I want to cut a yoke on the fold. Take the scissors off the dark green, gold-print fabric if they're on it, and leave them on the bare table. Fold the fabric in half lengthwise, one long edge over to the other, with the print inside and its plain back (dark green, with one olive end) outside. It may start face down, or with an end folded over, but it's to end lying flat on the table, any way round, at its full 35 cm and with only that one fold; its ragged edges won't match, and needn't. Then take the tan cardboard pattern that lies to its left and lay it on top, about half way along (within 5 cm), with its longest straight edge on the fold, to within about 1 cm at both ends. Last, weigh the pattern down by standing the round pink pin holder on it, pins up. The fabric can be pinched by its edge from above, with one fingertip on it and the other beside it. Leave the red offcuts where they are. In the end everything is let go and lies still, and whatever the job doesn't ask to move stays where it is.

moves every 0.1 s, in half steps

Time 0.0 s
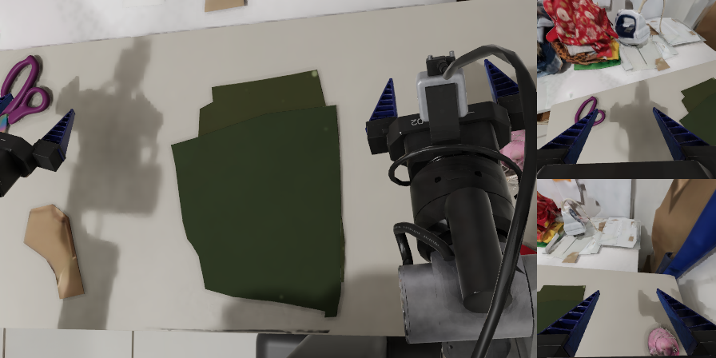C575 R504676288489555583599499514104e512675182 L368683286521561577597500474104e356666176

R512510486500502500500 L518508487490496502491
R525520473497504501500 L535518475478494502491
R531524466496506500500e543494452 L551518470476496503485
R530522468498506499500e555490450 L549520467476494503489
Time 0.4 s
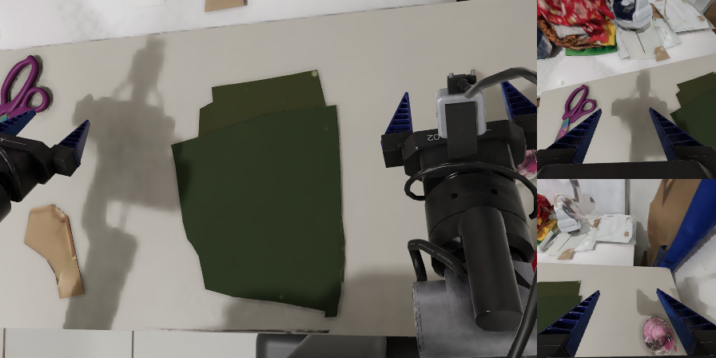C575 R509680283492556582599499510104e516674175 L375687281516572567598498479088e357667181

R526526466498504499500 L551520466474494502484
R527526465497506501500 L553520467473494504489
R531524466496506500500e537484450 L552518469475494505484e492486550
R531524466496504500500e546478450 L552520469474494502489e488480550
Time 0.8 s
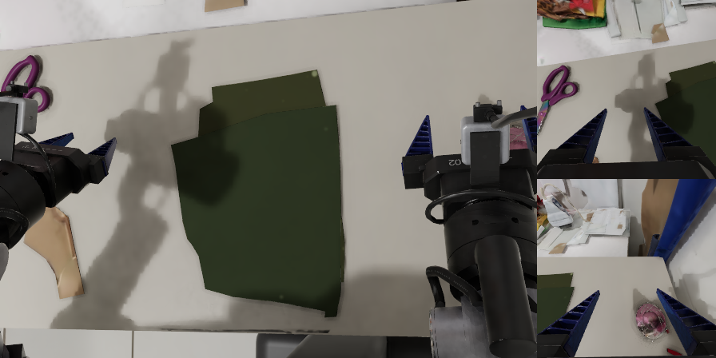C575 R515685276495558581600500506104e522672164 L385692274511585552599496487068e357665190

R529526466496504498500 L549522467473496504484
R529524466498506499500 L549522467473496504489
R531524466498506499500e518480448 L551522468473494504485e462448564
R532524465497506501500e521476450 L544524467472494506490e459436571
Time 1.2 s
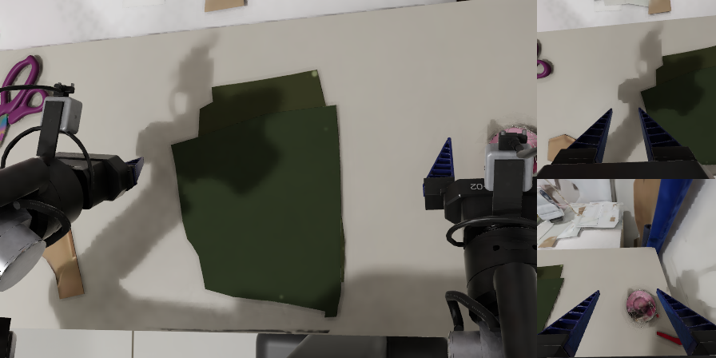C575 R521690269498559580600500502104e526668154 L396697266507594534600495493048e354659202

R527526465496504500500 L542526468474494507488
R531524466497506501500 L543526468473494504492
R519514481 L525516482485498503500e494464542
R517516480498504499500 L518514487487496504500e501474532
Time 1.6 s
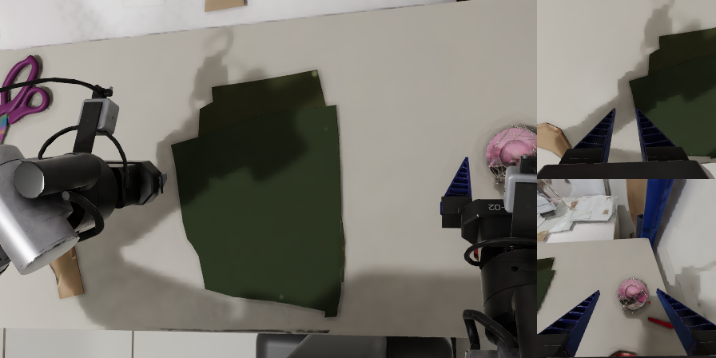C575 R526694263501561580600500499104e527665147 L403701260503598519600497497039e353651213

R517514480e511482474 L524520481482496504500
R520516479497504501500e515480476 L525520482483496502500
R511512488 L514510489490498502500e502482522
R505504496 L511508492493498501500e495474522
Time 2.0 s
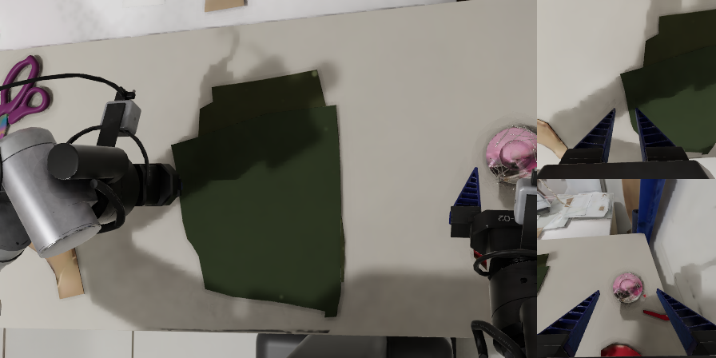C575 R528696260502561579600500497104e528662143 L408704257502600509600498500039e356649218

L510510494492498503500
L512512490492498503500
L511508492495498502500
L508506493495498502500e493472519
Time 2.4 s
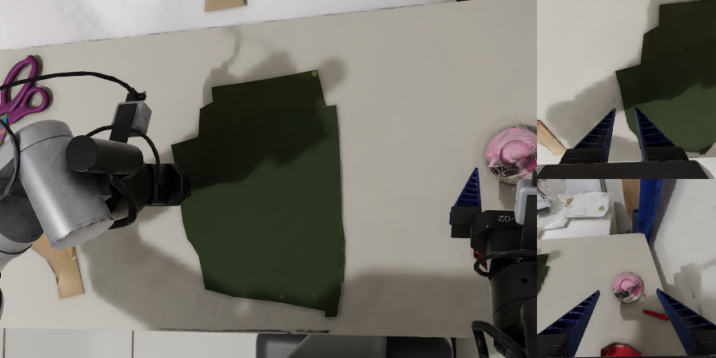C575 R528696260502561579600500497104e528662143 L410706255501600504600499502039e358648220

L506506492495498502500e490462524
L501506498496498503500
L507508495496498500500
L509506496496498500500
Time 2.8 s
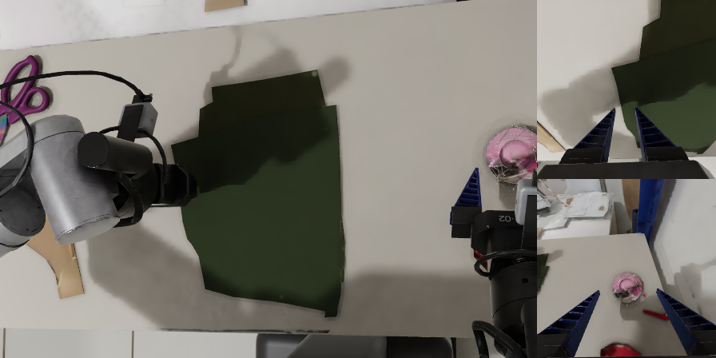C575 R528696260502561579600500497104e528662143 L411707254500600501600500503039e357643223

L504502497e495476513
Le492474512
L495500504
hold
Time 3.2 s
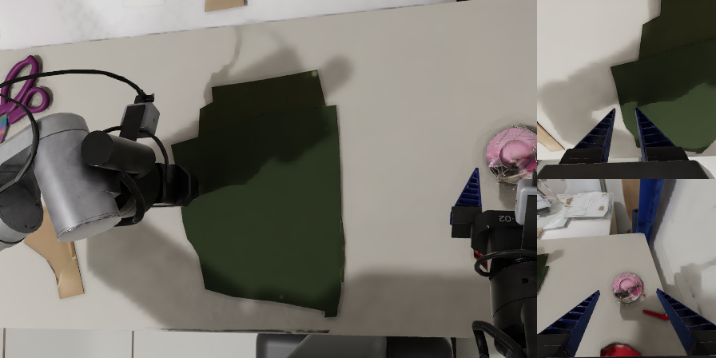C575 R528696260502561579600500497104e528662143 L412707254500600500600500503039e356641225

hold
hold
L496502498
L494504495
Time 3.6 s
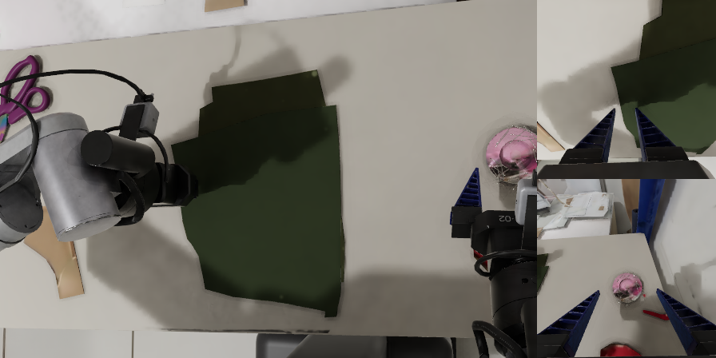C575 R528696260502561579600500497104e528662143 L411708254500600500600500504039e356640225

L495508493
L494508495e483470507
L496508495e485464512
L497506501
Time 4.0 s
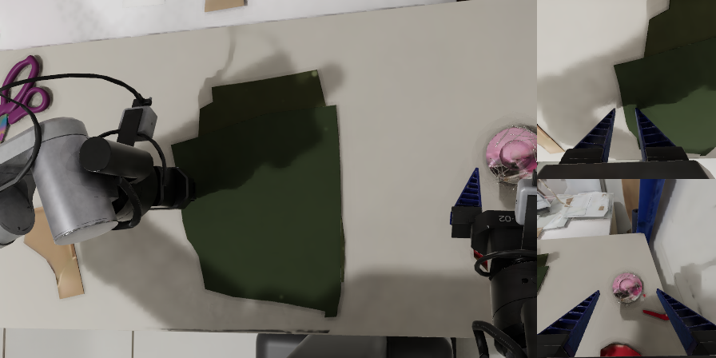C575 R528696260502561579600500497104e528662143 L410709253500600500600500504039e354637225

L501508498
L502508501
L500510500e496486507
L500500500
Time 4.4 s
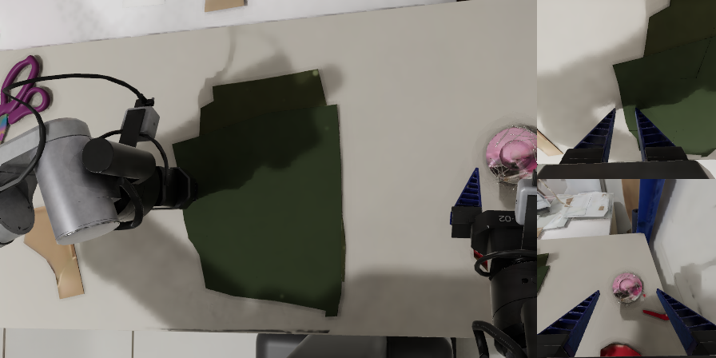C575 R528696260502561579600500497104e528662143 L410710253500600500600500503038e354636226

L500500500
hold
hold
L500502500500500500462
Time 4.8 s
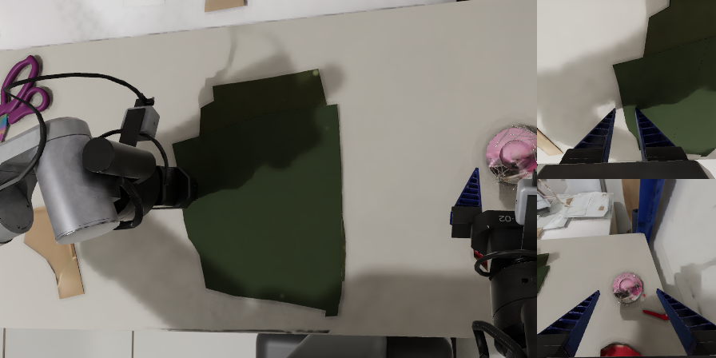C575 R528696260502561579600500497104e528662143 L411710253500600500600500503031e353635226

L500502500500500500462
L497502496500500500477
L499502497500500500491
L499502497500500500491
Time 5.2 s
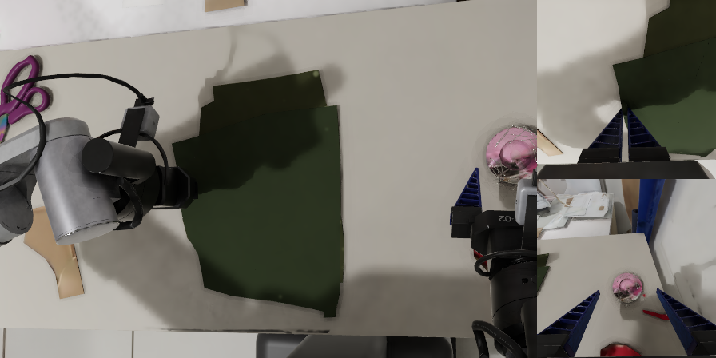C575 R528696260502561579600500497104e528662143 L411710253500600501600500503010e353635226

L499502497500500500491
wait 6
L504474502
L508448502
L516412513
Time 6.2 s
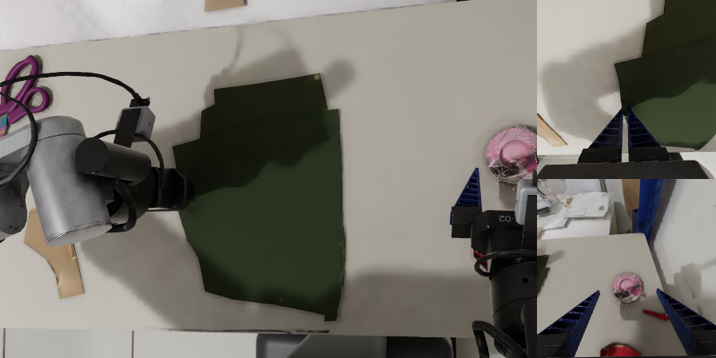C575 R528696260502561579600500497104e528662143 L411703252500600499600500504010e354631228

L519392512500500500491
L526382516e515422537
L530384516e519414537
L528384519
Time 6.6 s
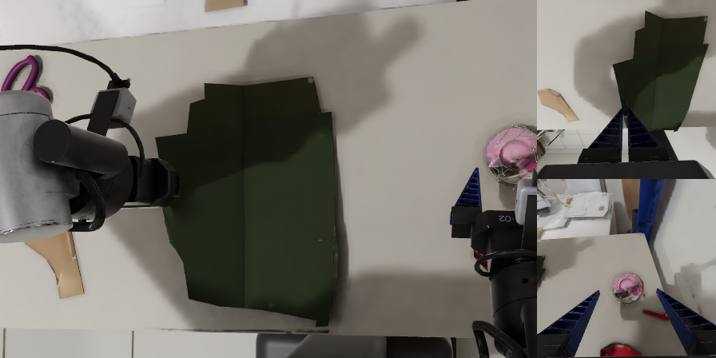C575 R528696260502561579600500497104e528662143 L416680253500600498600500504010e358618235

L528386515
L535386516
L537386515e536416518
L542386515e542408515
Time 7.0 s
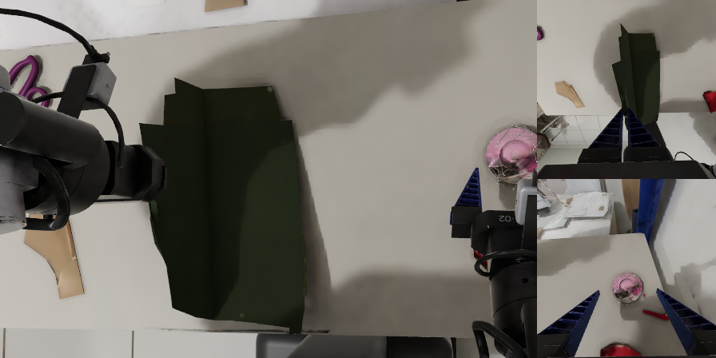C575 R528696260502561579600500497104e528662143 L423657255500600498600500503010e365604239

L543390518
L556430513
L568464513
L565480509e558460505
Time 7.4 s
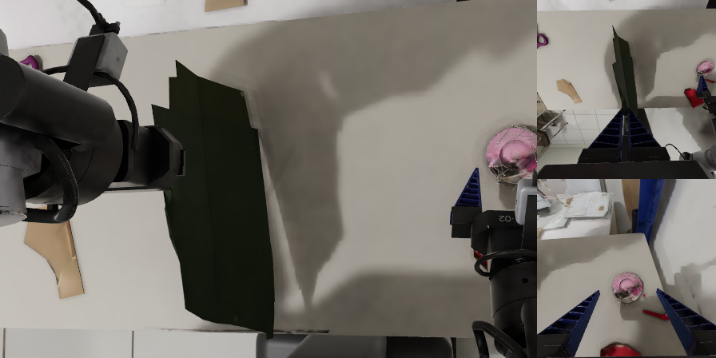C575 R528696260502561579600500497104e528662143 L435645257500600499600500503010e377594242

L564494506e553462503
L566510507
L568518504
L565524505
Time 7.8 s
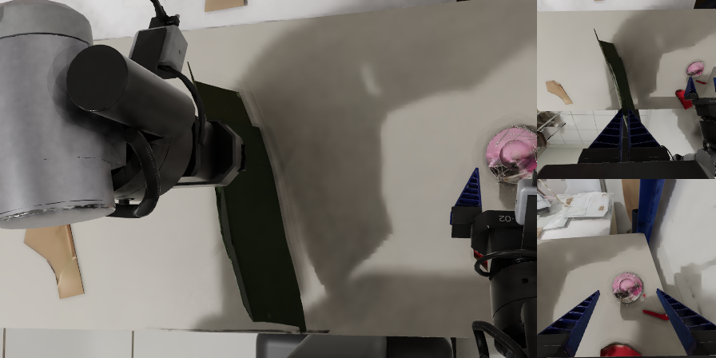C575 R528696260502561579600500497104e528662143 L448648258499600499600501503010e389590243

L562532503e551488497
L560536502e547484495
L549544505
L542554502
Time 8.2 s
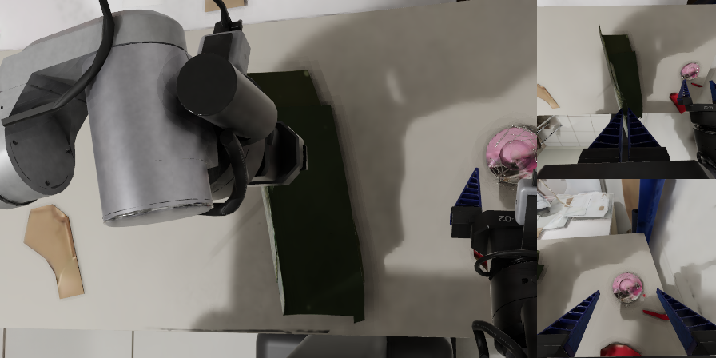C575 R528696260502561579600500497104e528662143 L459657259500600499600500504010e398591243

L538556501
L515560501
L496564500
L486564497
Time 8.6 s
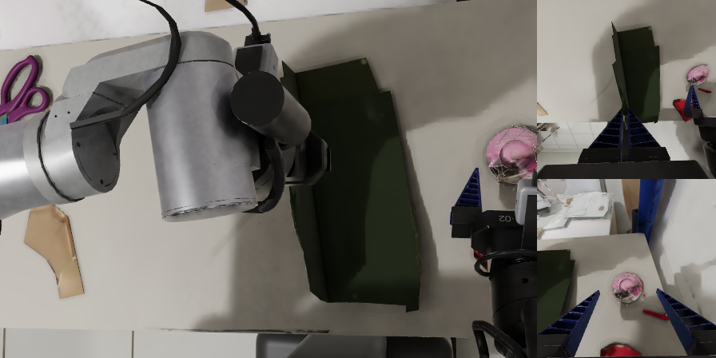C575 R528696260502561579600500497104e528662143 L461671259500600499600500504010e399597244

L472556497
L458552498
L454548497
L454548494
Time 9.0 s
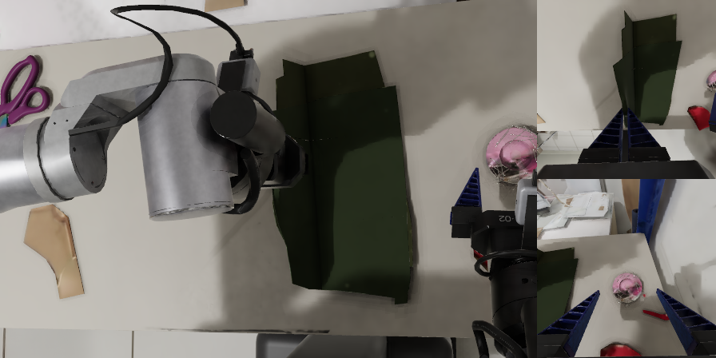C575 R528696260502561579600500497104e528662143 L454681259500600499600500504010e392602245

L453546496
L453546496
L457550496
L459554497
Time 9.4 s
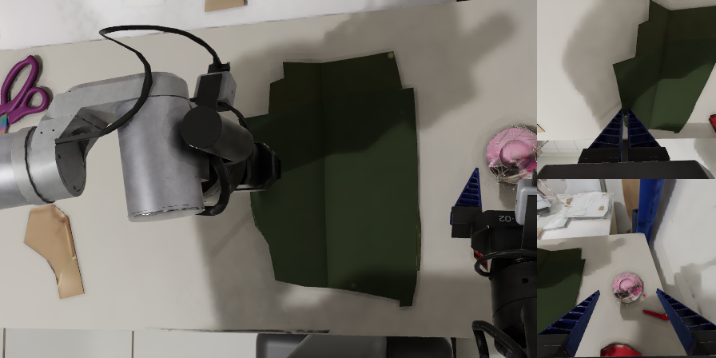C575 R528696260502561579600500497104e528662143 L442693258500600499600500504009e382608244

L462552496
L470554498
L479554498
L489534499
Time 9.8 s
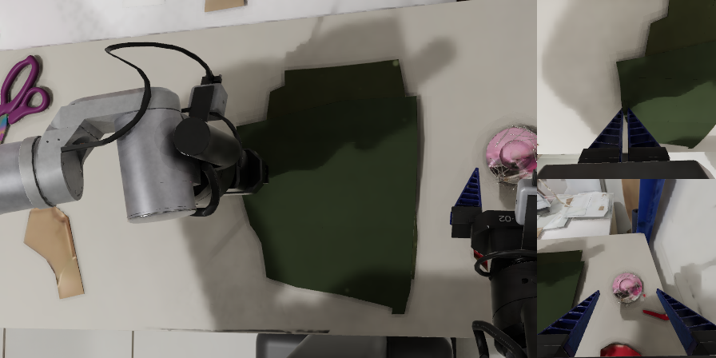C575 R528696260502561579600500497104e528662143 L436704257500600499600501504009e378613243

L497516501501500498514
L500508504
L499498502500500500511
L504484502
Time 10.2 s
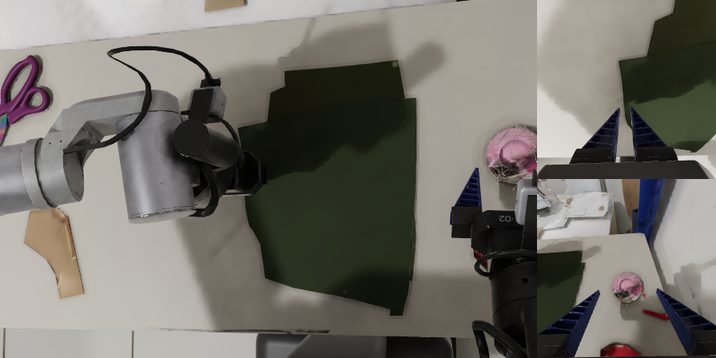C575 R528696260502561579600500497104e528662143 L435706257500600499600500504022e377614243

L504454505
L504428505e489476499
L506450505e492488498
L505482503
